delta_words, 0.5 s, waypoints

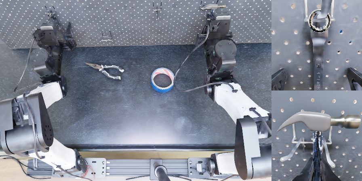R 207 662 425, 0 6 100, 100 -1 0, 9. L -323 709 440, 0 6 100, 100 -1 0, 84. Camera 872, -5 96 26, 100 6 0

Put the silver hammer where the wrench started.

R left 20 down 4 near 67 tipnear 9 ccw 3 tipleft 3 close 9 L open 1
